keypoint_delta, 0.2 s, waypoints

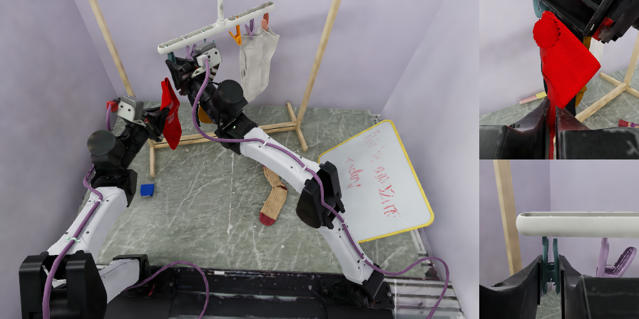R -157 407 583, -62 -47 63, 71 0 70, 17. L -187 504 510, 45 -25 86, 89 2 -46, 4. Camera 831, 2 82 57, 100 -3 0

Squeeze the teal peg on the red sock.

R500500500512500512488500488 L498513498496513506504515502
